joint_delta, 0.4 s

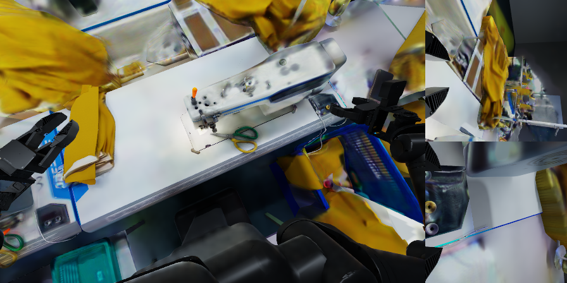R joints 65 -51 -64 -97 -60 35 24, 276 -713 56, 70 -12 -71, -17 -99 1, 90. L joints -10 70 -4 -121 68 21 -26, 496 184 267, 57 -81 -17, -82 -58 0, 35. Camera 204 -117 699, 19 -8 -98, -40 -92 0

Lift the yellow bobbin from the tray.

R481494542515501479485439 L500500500500500500500501
